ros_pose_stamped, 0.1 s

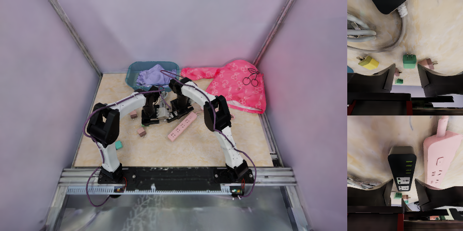R 373 -16 32, -2 -1 -100, -89 -46 2, 68. L 325 169 40, 2 -1 -100, -100 -5 -2, 66. Camera -107 -21 856, 49 3 -87, 0 -100 -3
right_pose: {position: {x: 0.3733, y: -0.0159, z: 0.0319}, orientation: {x: 0.856, y: -0.518, z: -0.005, w: 0.007}}
right_gripper: {position: 0.0685}
left_pose: {position: {x: 0.3249, y: 0.1695, z: 0.0404}, orientation: {x: -0.723, y: 0.691, z: -0.013, w: 0.003}}
left_gripper: {position: 0.0663}

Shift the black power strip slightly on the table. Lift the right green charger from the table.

right_pose: {position: {x: 0.3759, y: -0.0156, z: 0.0268}, orientation: {x: 0.858, y: -0.514, z: -0.004, w: 0.004}}
left_pose: {position: {x: 0.3175, y: 0.1713, z: 0.0189}, orientation: {x: -0.723, y: 0.691, z: 0.006, w: -0.003}}
left_gripper: {position: 0.0660}
